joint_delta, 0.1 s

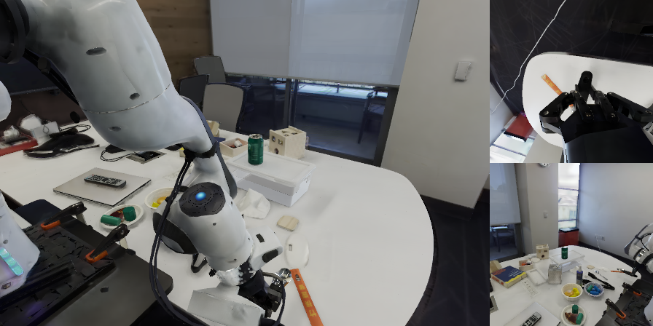R joints -83 49 23 -130 24 193 -102, 279 -466 67, 28 -17 -95, -10 98 -20, 31. Camera -72 -651 614, 76 48 -43, 53 -85 -2

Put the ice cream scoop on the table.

R500566495539475526485469
